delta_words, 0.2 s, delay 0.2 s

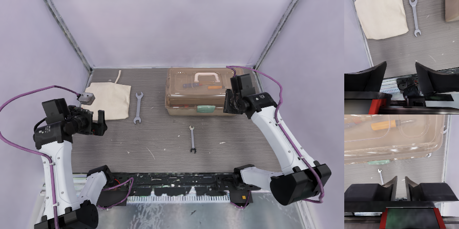R 253 658 403, 6 80 59, 99 0 -10, 26. L -342 646 318, 11 75 65, 98 0 -17, 90. Camera 864, -1 87 49, 100 1 0

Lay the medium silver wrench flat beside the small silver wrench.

R right 118 up 26 away 40 tipnear 1 cw 2 open 18 L right 0 close 1
